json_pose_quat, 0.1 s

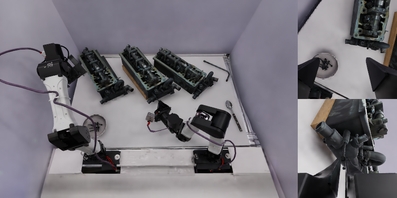R 291 -22 100, 83 54 -11, 28 -25 93, 10. L 318 404 311, 55 26 -80, 63 -75 19, 86. Camera -169 40 963, 49 0 -87, -1 -100 -1
{"right": {"position": [0.291, -0.022, 0.100], "rotation": [0.204, 0.469, 0.577, 0.637], "gripper": 0.010}, "left": {"position": [0.318, 0.404, 0.311], "rotation": [0.018, -0.880, -0.351, -0.319], "gripper": 0.086}}

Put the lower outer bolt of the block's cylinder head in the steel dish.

{"right": {"position": [0.268, -0.035, 0.106], "rotation": [0.136, 0.523, 0.523, 0.659], "gripper": 0.000}, "left": {"rotation": [0.019, -0.881, -0.350, -0.319]}}
